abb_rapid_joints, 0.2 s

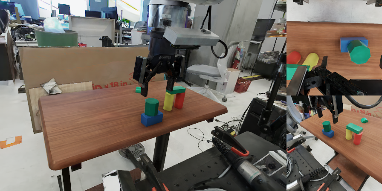R joints -7 7 12 -144 -4 151 3, 468 41 89, 0 0 -100, -8 100 0, 84. Camera 112 310 273, 78 -49 -40, -50 -86 9
MoveAbsJ [-7.5,7.3,11.9,-143.6,-4.5,151.1,3.4], vmax, fine, tool0;
g_MoveTo 83.6;

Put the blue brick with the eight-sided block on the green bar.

MoveAbsJ [-6.9,6.7,12.6,-144.6,-3.9,151.9,3.9], vmax, fine, tool0;
